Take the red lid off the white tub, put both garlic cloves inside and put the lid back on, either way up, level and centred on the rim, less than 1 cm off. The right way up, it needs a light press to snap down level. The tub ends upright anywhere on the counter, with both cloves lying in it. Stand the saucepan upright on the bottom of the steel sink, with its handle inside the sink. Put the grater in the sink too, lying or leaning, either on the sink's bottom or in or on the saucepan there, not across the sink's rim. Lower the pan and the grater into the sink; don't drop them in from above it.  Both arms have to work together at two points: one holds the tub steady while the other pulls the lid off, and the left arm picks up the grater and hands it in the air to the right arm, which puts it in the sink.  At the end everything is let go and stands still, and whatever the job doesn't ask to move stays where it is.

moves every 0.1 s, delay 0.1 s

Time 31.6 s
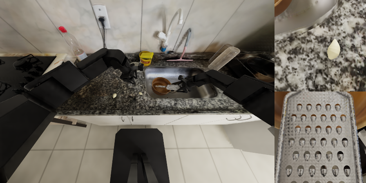C560 R588643338455588514536503593067e623557274 L498601327548587491477503403044e411561290

L467506492508480493506
R502493500 L456506487510476491509
R504487499 L453504488513473490507
R507473499 L451503486513472489510
R514463498 L452505485513472490507
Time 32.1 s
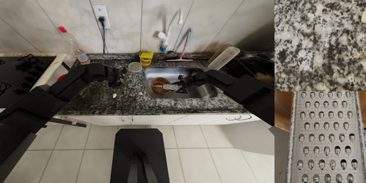C560 R588642337456589512535505593075e624556273 L477604328554577533524523406056e393569264

R516450501 L452505486513471490509
R513443503 L452505485512471490506
R508438507504499501500 L451507486511471491509
R506438508504499501500 L452508488511471490507
R505455505503499500500 L450509489511471490510e514519442
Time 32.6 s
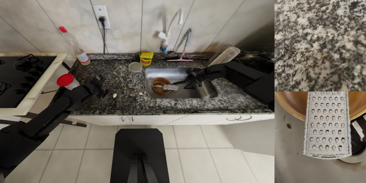C560 R593621335455589511536507593075e632547267 L450606325535554577573536442070e384574230

R505468504503499499500 L451511489511470490507e524525445
R503483502 L451512490512468488509
R503488503 L449516490511469489506
R503492502 L444520491510468490509
R503492502 L444522490509467490507
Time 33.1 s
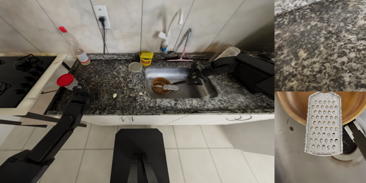C560 R593612336455588512535505593075e634542265 L424606322495527596596528497083e395584208

R504492502 L444521490510467490509
R503493502 L445521489510468489507
R502496501 L449522490508470489508
L455518493508473490505
L470516495506482492500
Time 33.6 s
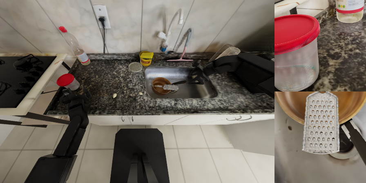C560 R594610337455588514535504593075e635541265 L398610318448510585586507551096e413597203

L480516495502488495500
L490515495499494496500
L497512497499497497500
L499511496498498497500
L500512497498499497500
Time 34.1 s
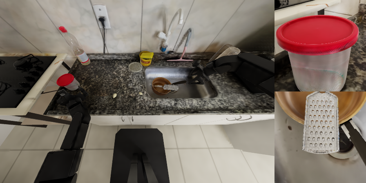C560 R594610337455588514535503593075e635541265 L391611317438508578578501562097e419601206

L500510497
L499511497498499497500
L500509497
L500505498e506502498
L500503499e506502499
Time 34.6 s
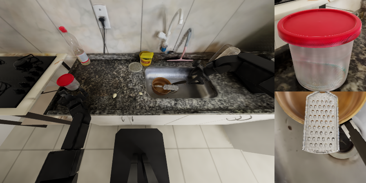C560 R594610337455588514535503593075e635541265 L391613317437510577578500563097e420601206

L499502499
hold
hold
hold
L496500505
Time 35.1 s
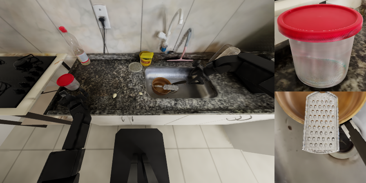C560 R594610337455588514535503593075e635541265 L391614317437511577577499563097e421602206

L493501511
L487501520501499501500
L483501526
L479502526
L478504524
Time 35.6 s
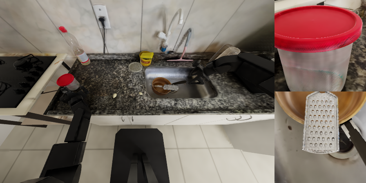C560 R594610337455588514535503593075e635541265 L387616324437510577577499563097e420602213

L478505523
L478505523
L477504522
L477505521
L480504517
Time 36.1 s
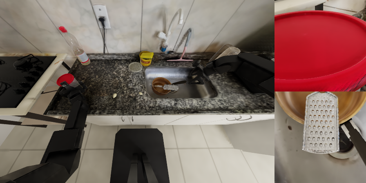C560 R594610337455588514535503593075e635541265 L379618336437510577578500563097e417601224

L483503514
L489501507
L493499503
L496498500
L497497500
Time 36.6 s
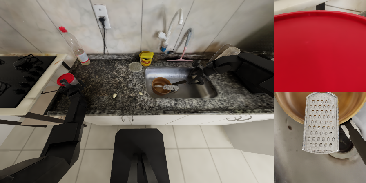C560 R594610337455588514535503593075e635541265 L375620340437511577577500563097e415600230

L497497500
L497497501
L497497501
L498497501
L499498500
hold
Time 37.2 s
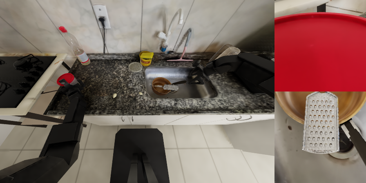C560 R594610337455588514535503593075e635541265 L374619340437511577577500564097e414600230

hold
hold
L500499501500500500460
L500499501500500501460
L500499501500500501460
L500499501500501500460
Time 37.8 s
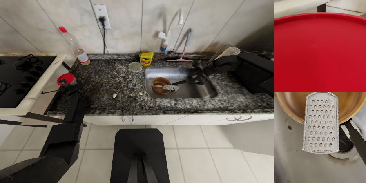C560 R594610337455589514535503593075e635541265 L374619340437511577577500564087e414600230

L500499501500501500460
R492500500501500502500 L500492500
R485500501501499505500 L501485500
R465501500502497510500 L517478501501507501490
R450503501503496515500 L535474502502515502490
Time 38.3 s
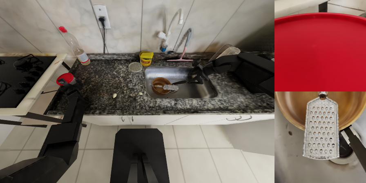C560 R592609337452587515535503594075e634542265 L374618341437513577578500563087e413599229

R427506499503493520508 L552478501502522502490
R419507499503492521508 L559483500501525501490
R418505499503492522508 L562483500501526500490
R420505499503493522500 L563482500502526500490
R421506499504493521506e466546513 L564483500502526500490
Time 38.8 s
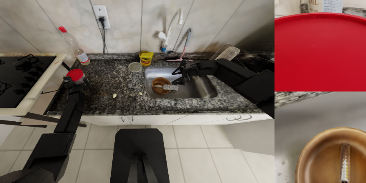C560 R559608339424564515524506597085e627553270 L398610342471511595596500529087e407596221

R421505499503493522500e460547513 L565486499501526500490
R421504501502494524506 L564490498501526500490
R426506503502495522500 L564493498501526500490
R427506502502496522506 L563499498500526500490e495496511
R426507500501496521500 L563500500501526500490e497498517
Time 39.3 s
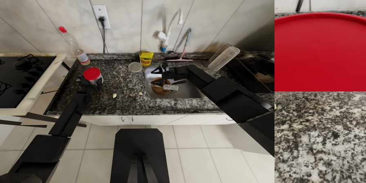C560 R522607340405530508509502600093e608570279 L430608342517512598599501483087e401592222

R432507499500496519505 L559502502501525500490
R440508500500496517500 L558510501499525501490
R460508502500498511500 L556513501499524501490
R472507502499499505500 L557512501499524500490
R487502503 L549513502499521501490
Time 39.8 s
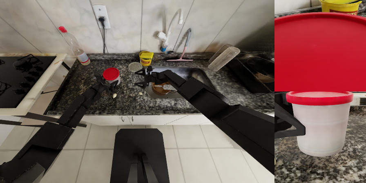C560 R496608340400501502502500600098e587578286 L461609341560510579580500440087e400591234

R493502502 L543514502500518501490
R494502500 L531515501499511500490
R494501499 L522516501498506499490
R494501499 L512517499499503499490
R494501499 L507516500
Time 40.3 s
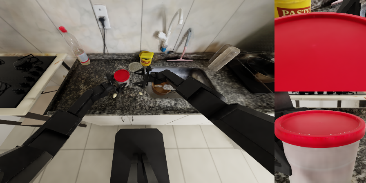C560 R495608341400500502502500600098e585578287 L476614342576510564564501423087e403590246

R495501499 L506514499
R497501499 L507513498
L507508499
L508503499
L508501499
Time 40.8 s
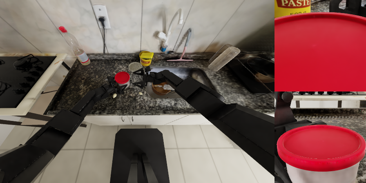C560 R493609341400500502502500600098e584578287 L475619342576511564564501423087e405591247

L508501498
L508501498
L508501498
L506501499
L503501499
hold
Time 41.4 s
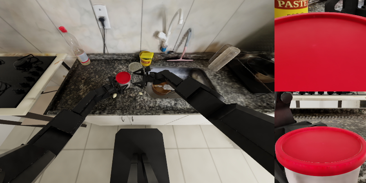C560 R493609341400500502502500600098e584579287 L477619342577510563564501423087e405591247

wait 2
R494500500
R489499500
R483499500
R482498500
R484500500
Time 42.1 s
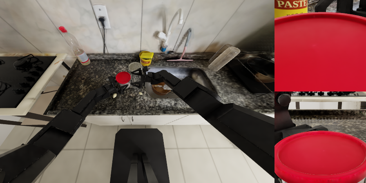C560 R489609341400499502502500600098e581579288 L477619342577510563564501423087e405591248

R486498501
R489499502
R489499502
R490498502
R490498501
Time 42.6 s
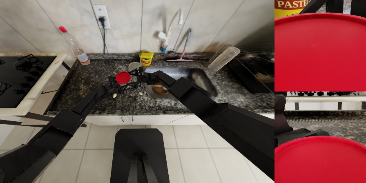C560 R482610341400499503503501600098e576580289 L477619342577510563564501423087e406591248

R493497500
R495497499
R496496499
R496496499
R496496499
R496496499
R496496499
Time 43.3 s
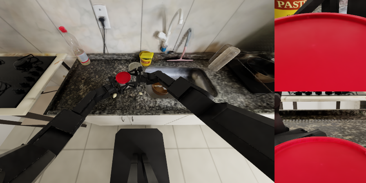C560 R481610341400500504504501600099e575580289 L477619342577510563564501423087e406591248

R497497499
R498497499
R498498499
R498498499
R498498499
R498498499
R498498499
R498498499
R499499499500499501495
R499498499500499501495
R499499499500499500495
R499499499500499500505
hold
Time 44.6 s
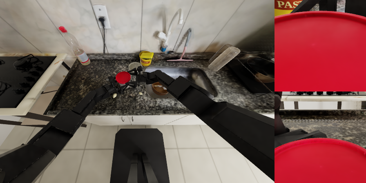C560 R481609342400500502502500600099e575579290 L477619342577510563564501423087e406591248

R500496499
R502492499
R503486498
R504482498
R504480498501500503500
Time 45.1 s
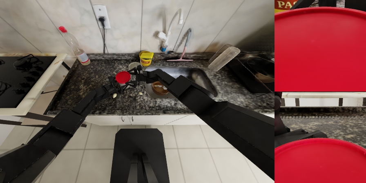C560 R480608342400503501501500600098e575579290 L477619342577510563564501423087e406591248

R506480499500501504500
R505484499500500504500
R509499503
R512507506499504499500
R512507506499504499500
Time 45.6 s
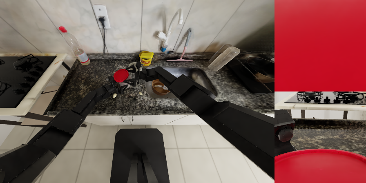C560 R479601339400500498498499600098e576579290 L477619342577510563563501423087e406591248

R512506505499503500500
R512506505498503500500
R511507504498503500500
R510506504
R508505503
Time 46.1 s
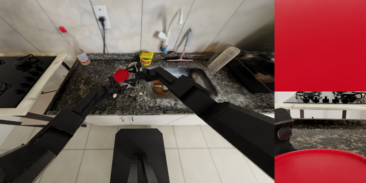C560 R480601340400499499499500600098e577579290 L478619342577510563563501423087e406591248

R504502503
R502500502
hold
hold
hold
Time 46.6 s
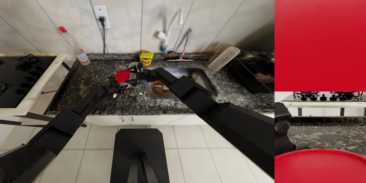C560 R481602340400500500500500600098e578579289 L478619342577510563563501423087e406591248

R507498500 L500499500500500500514
R514496500 L500499500500500500514
R529493500 L500499500500500500513
R536491498501500500500 L499498501
R545491497 L499498501
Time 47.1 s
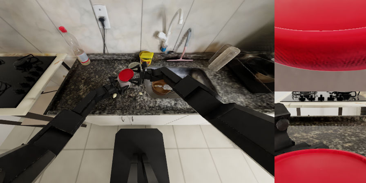C560 R489601341400500502502501600098e584578287 L478620342577511563563500423099e406591248

R549491496 L499498501
R553493490501500500500 L493497497
R555495485501502500500 L489496492
R553498473501503500500 L478492483
R550500466501504500500 L466488476
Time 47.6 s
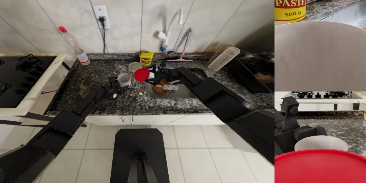C560 R517599338400500505505500600098e603575278 L477619340577511563563500423099e404590245

R547500460501504500500e541503448 L461487472
R546499459501505501500e538499446 L465485472500499501500
R542497462501505502500 L474487471495496504494
R539498463501504500500 L479490471491493508494
R526496474 L490490468486489511481
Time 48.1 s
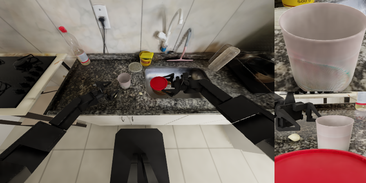C560 R542601321401501517517501599098e622574255 L460617328572519567568498427095e393584231

R514497481501501500500 L496491469481485513484
R502497492 L506487466480485513477
R498498493 L509486467480484514485
R496498497 L512486471483486511481
R497498497 L516487475486488508489
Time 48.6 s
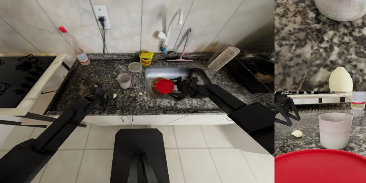C560 R549601316402500520520501598098e628571247 L453619313535565568589498455058e392583217

R497498497 L511492483490492506491e519517498
R497498497 L512492489494496502500e515513500
R497499498 L505494496498498501500
L505495499
L503496500
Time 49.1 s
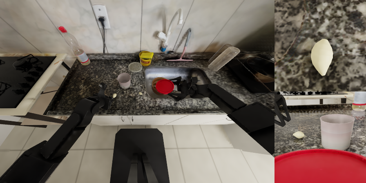C560 R548601316402500519519500598098e628571247 L456618306520577560594501467046e399589216

L502497500
L502497500
L502497500
L502497500
L501498500
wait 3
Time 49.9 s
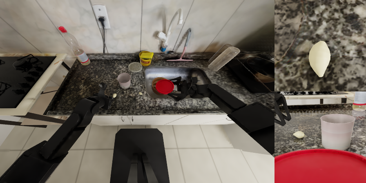C560 R548601316402500519519500598098e628571247 L456618306521577561594501466046e399589216

hold
L503504504500501500500
L505510509500503500500
L505519515499503500500
L503528517498502501500
L504528515
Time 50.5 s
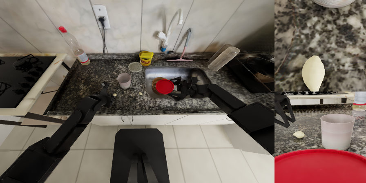C560 R548601316402500519519500598098e628571247 L459619311525575561592501461046e399590220

L503526513497500501500
L502523510
L500520509
L499515504
L498509502
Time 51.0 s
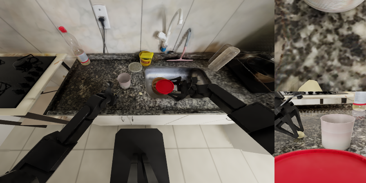C560 R548601316402500519519500598098e628571247 L462627316526576560592500460046e402593225

L498506501
L498505501
L498506500
L498506500
L498504500
L499502500
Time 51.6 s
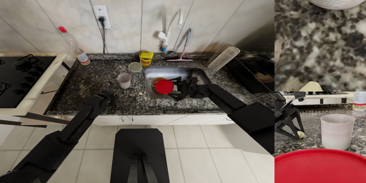C560 R548601316402500519519500598098e628571247 L461629316526576559592500460046e403593225

hold
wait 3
L500500500500500500495
L500500500500500500495
L500500500500500500492
L500500500500500500492
